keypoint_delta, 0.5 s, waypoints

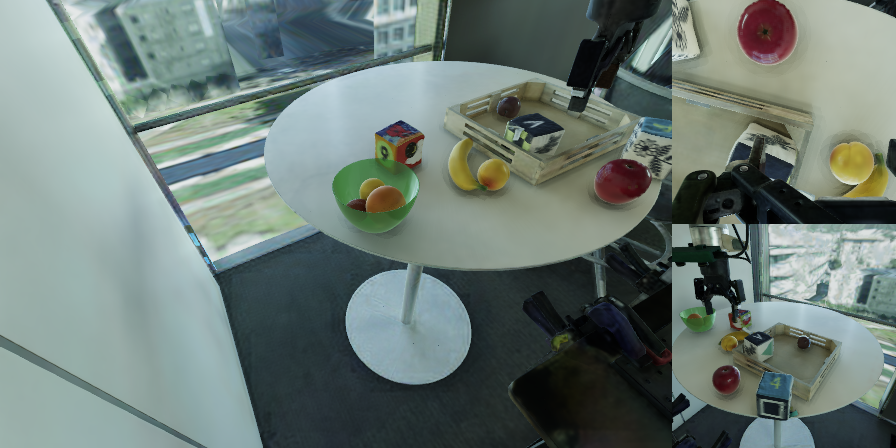R 379 258 494, 10 99 -3, -76 6 -64, 88. Camera 444, -6 71 70, 100 8 0

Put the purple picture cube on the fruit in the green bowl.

R308548588487507499480497507
